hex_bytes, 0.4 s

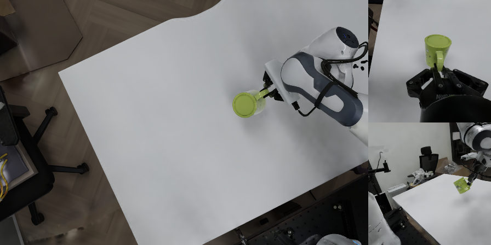R 265 1109 209, -38 90 -23, -49 2 87, 18. Camera 1249, 0 100 10, 100 0 0

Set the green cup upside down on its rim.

678820879809B9A802FF4
